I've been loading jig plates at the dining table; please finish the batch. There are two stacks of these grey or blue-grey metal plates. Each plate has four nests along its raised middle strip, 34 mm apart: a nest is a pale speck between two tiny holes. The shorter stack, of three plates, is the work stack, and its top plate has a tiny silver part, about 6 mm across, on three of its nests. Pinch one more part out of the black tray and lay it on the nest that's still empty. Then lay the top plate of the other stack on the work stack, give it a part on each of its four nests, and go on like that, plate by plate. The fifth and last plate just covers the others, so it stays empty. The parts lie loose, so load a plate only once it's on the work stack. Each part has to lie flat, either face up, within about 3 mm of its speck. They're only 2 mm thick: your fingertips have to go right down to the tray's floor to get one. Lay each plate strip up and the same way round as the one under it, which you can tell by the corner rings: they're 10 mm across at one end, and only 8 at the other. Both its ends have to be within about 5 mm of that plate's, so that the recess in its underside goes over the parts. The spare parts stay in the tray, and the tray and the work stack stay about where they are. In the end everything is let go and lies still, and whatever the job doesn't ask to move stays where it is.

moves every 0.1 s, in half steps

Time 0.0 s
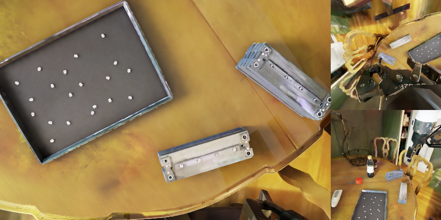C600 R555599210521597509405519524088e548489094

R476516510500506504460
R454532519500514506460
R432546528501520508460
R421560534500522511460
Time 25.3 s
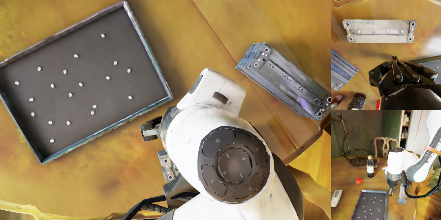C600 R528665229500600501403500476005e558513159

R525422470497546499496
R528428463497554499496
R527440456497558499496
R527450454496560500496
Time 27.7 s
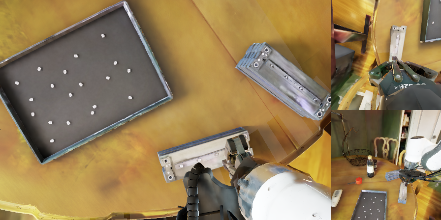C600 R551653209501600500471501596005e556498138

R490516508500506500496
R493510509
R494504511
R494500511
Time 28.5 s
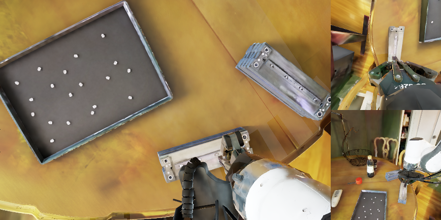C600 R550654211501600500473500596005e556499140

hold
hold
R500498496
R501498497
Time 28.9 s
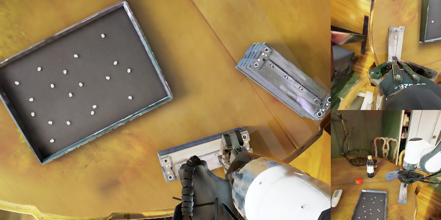C600 R550655211501600500473500596005e556499141

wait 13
R501500497
R501502497
R502506499
R502510504
R500514506
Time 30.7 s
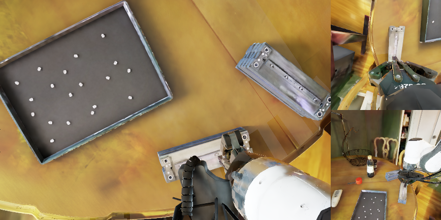C600 R550655211501600499473501596005e556499141

R501518508
R499518509
R499518509
R499518509
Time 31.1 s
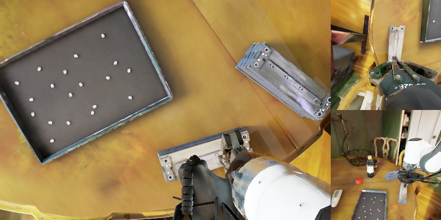C600 R550655211501600499473501596005e556499141

R499516509
R499516507
R499514507
R496510506
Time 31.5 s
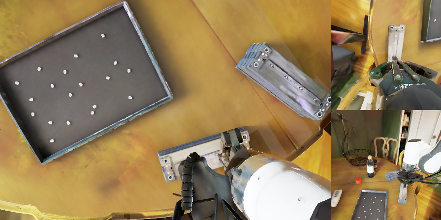C600 R550657211501600499473501596005e556500143

R498506505
R499502503
hold
hold
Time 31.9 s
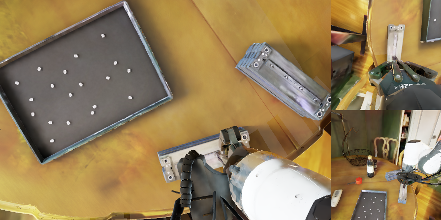C600 R550657212501600499473501596005e556501144

hold
hold
hold
hold
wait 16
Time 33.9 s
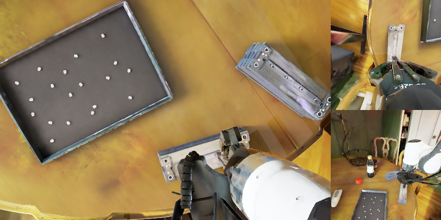C600 R550657212501600500473501596005e556501143

hold
hold
hold
R500502500
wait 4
R499502503
R499502503
R499502503
R499502503
R499502503
R499502503
R499502503
R499502503
R499502503
R499502503
R499502503
R499502503
R499502503
R499502503
R499502503
R499502503
R499502503
R500502504
R499502503
R501502502
hold
hold
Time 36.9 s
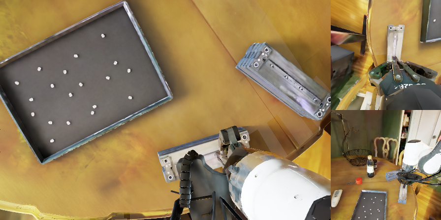C600 R550657212501600500473501596005e556501144

hold
hold
R500500500500500500518
R500500500500500500518
R500500500500500500517
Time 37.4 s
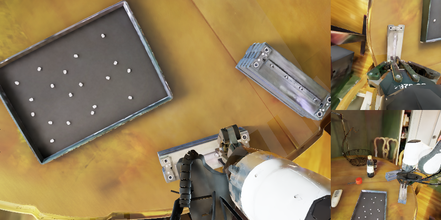C600 R550657212501600500473501596019e556501144

R500500500500500500506
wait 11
R500492500
R500484500
R500470500
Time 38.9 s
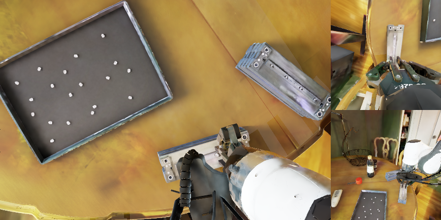C600 R550657212501600500473500596022e556501143

R501456497
R515444511498514501500
R531436524498528501500
R545440536499540503540
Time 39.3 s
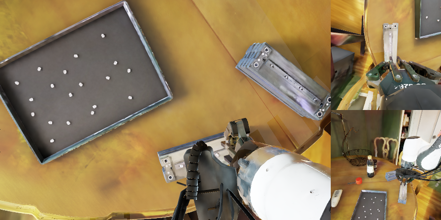C600 R552652216501600501480500598024e556499141

R554452543499548503540
R559466543497550503540
R557476544495552504540
R554484547495552504531
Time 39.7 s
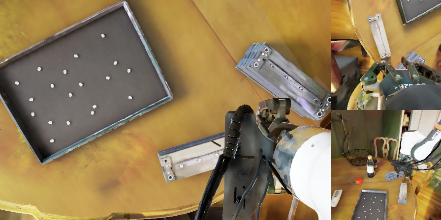C600 R561646223501600501504498600060e558499141

R551492550495552504521
R550500553495552504511
R548504554495552504500
R549508556496552506500
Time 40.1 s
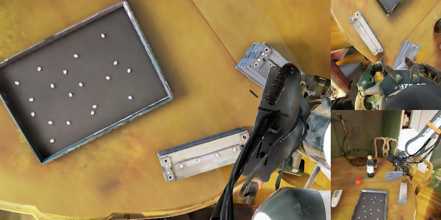C600 R570645231502600501530498596077e559502144

R547510556496552506500
R547518556496552506500
R547528556496552506500
R531542550496536506500
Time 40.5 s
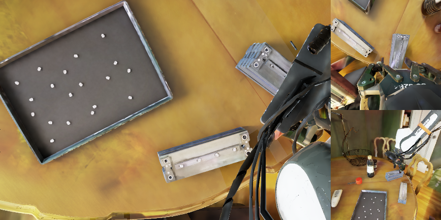C600 R578647239502600501552498585076e561506150

R515554541496522506500
R501544528496510506500
R493530516498506505500
R493512509498504505500
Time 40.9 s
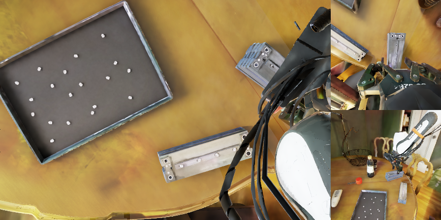C600 R580653243502600500557499582076e562511156

R492502506500504504500
R493496503500504504500
R492498501500504504500
R491498499
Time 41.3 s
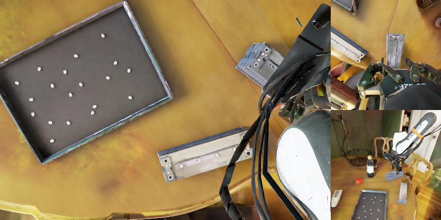C600 R580653244501600500558499581076e562511156

R492500497
R494500496
R497500497
hold
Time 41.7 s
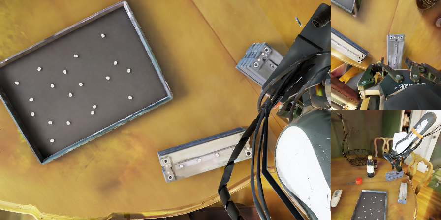C600 R579653243500600500559500581076e562511156

hold
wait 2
R503504501
R503510503
R503512503500496500490
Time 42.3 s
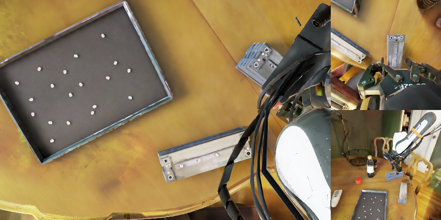C600 R579653243500600500559500581075e562511157

R503514503500496500490
R504512505501498502493
R504510505
R504508505
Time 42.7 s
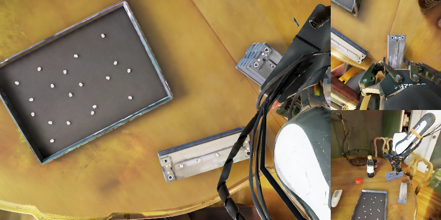C600 R579654243500600499558501581066e563512157

R504506505
R504506505
R504504505
R503504503
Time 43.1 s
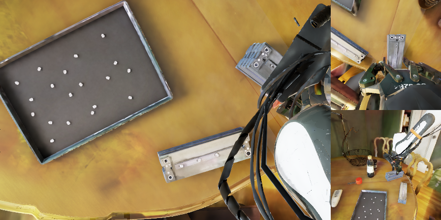C600 R579655244499600499558501582066e563512157

R502502504
hold
hold
hold
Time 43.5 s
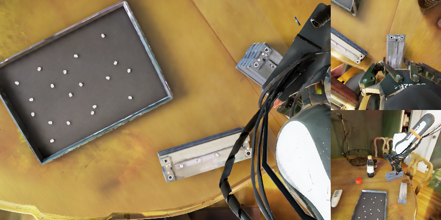C600 R579655244499600500558501582066e563513158

R500500500500500500464
R499500498499500498464
R501500497499500498468
R501500497499500498477
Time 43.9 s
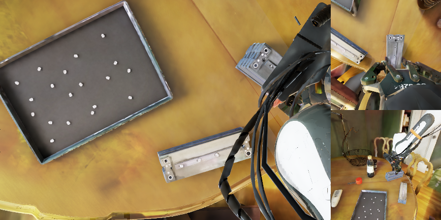C600 R579655244499600500558501582053e563513158

R501500497499500498477
R501500497499500498477
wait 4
R501492497
R501482497
R501464497
R501446497
R480434478500486500490
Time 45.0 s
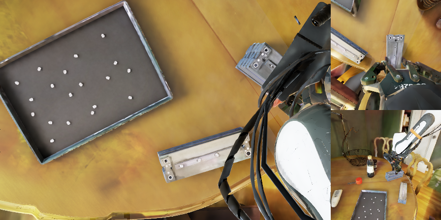C600 R579654244499600500557500582053e563512157

R461428458500472500490
R442438437500460500490
R431452420498452501490
R428464413498450501490
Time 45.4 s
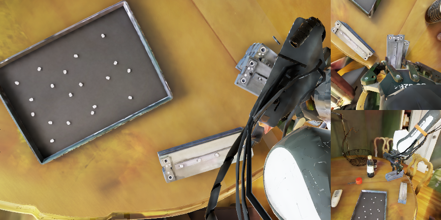C600 R571649239499600499542501591053e561507152

R429472412500448500490
R433478415502448499490
R436480418504448498490
R437482420504448498490
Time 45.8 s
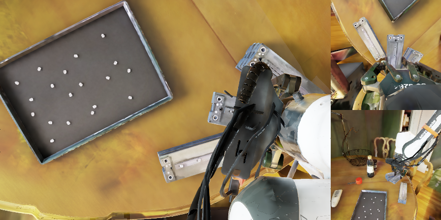C600 R560650228499600497518503598053e558503147

R436482423504448500490
R436486423506448500490
R437488424506448500490
R438498424506448498490
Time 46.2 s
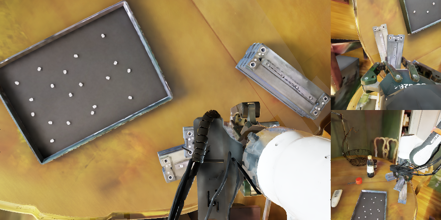C600 R550652218499600497492503600053e556501143

R439506425504448498490
R461510447504462498490
R480512467504478500490
R499508487506488500490
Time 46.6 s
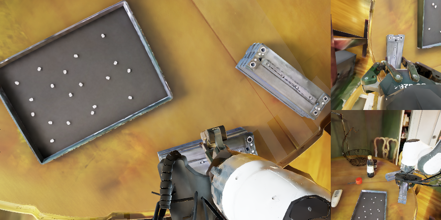C600 R543656210500600497476503597053e554500142

R506510498504494500490
R507508501504496500490
R506508504
R507502506
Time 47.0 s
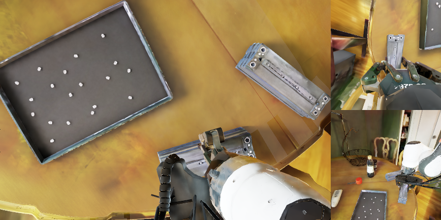C600 R543658210499600498475502597053e554501144

R507498506
R507496506
R507496506
R507496506
R506496504
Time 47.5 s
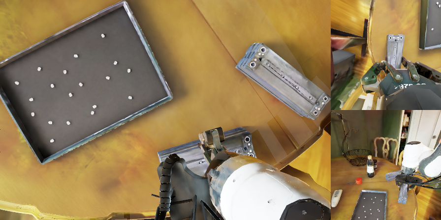C600 R543658210499600499474501597053e554501144

R506496504
R503496501
R502496499
R499496498
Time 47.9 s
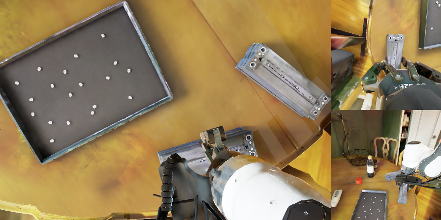C600 R543658211500600499474500596053e554501144

R499496498
R499496498
R499496498
R499496498
R499496498
R500496500
R500496500
R500496500
R500496500
R499496498
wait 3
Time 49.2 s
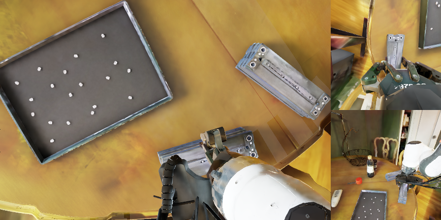C600 R544658211500600500474500596053e554501144

hold
hold
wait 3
R501500502500500500515
R501500502500500500515
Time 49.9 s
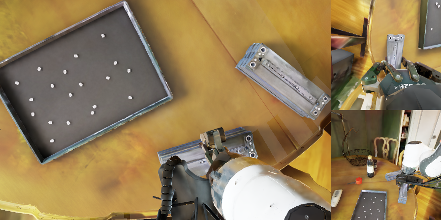C600 R543657210500600500473500596057e554501143

R501500502500500500515
R502502499500500500507
R501504497
R501506497
R501506497
R501506497
R501506497
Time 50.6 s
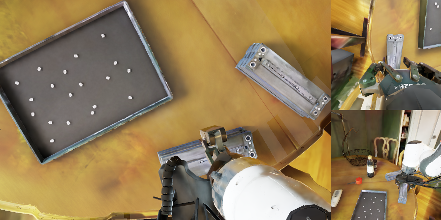C600 R543657210500600500473500596068e554500143

R500504500
R500504500
R499494503
R499484503
R499466503
R501448502
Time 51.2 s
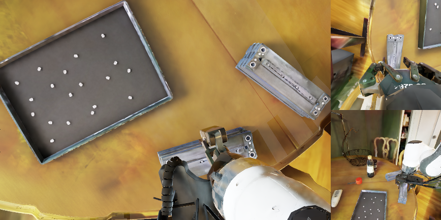C600 R543656211500600500473500596068e554500142

R473442528
R447442554
R417460582
R400482599
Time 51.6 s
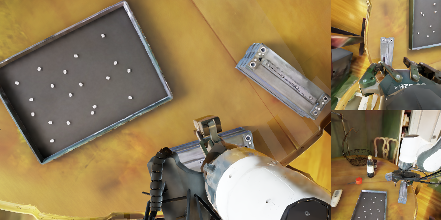C600 R538649217500600501471499596068e553499140

R391506608496504502460
R388528611494504502460
R391548614494506500460
R394558617496506500468
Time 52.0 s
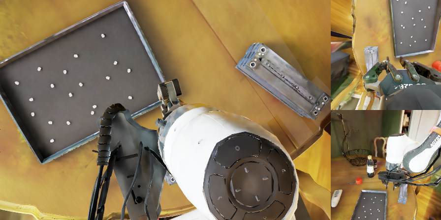C600 R523649231499600501471499596038e549505148

R403576611495504498479
R411590605497504497489
R439586583497504497500
R461576563497504497500
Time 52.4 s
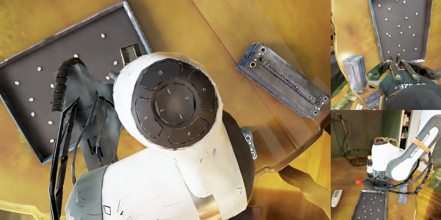C600 R511658243498600500471499596022e545515160

R481558543497504497500
R489542532498504496500
R491528525498504496500
R489522520498504496500
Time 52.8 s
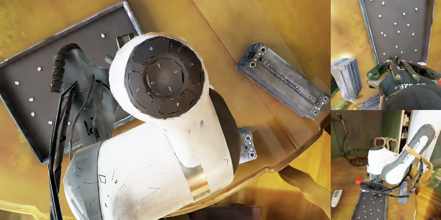C600 R510664247498600500471500596022e544521165

R490518517498504496500
R490518513498504496500
R491516510498504494500
R491516510498504494500
